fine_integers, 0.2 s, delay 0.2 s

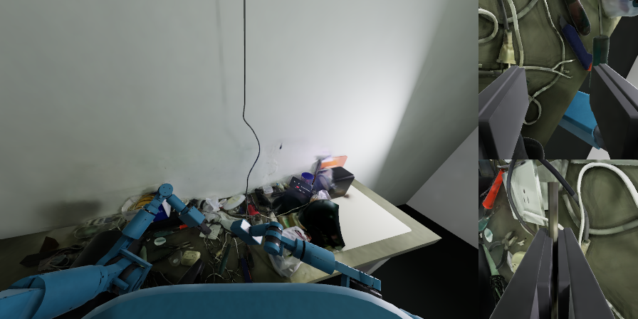R 463 52 127, 31 64 -71, -22 -68 -70, 2. L 452 188 179, -26 -65 -71, -34 -63 70, 34. Base. Camera 54 -2 867, 85 1 -53, 0 -100 -3
46262,5230,12712,-23368,4173,-2646,236,45241,18765,17938,23075,-5401,-1498,3411,0,0,0

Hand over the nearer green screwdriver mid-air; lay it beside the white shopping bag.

48559,-2456,10365,-27269,1658,-2013,0,47452,28806,15146,24359,-9905,-706,3548,0,0,0
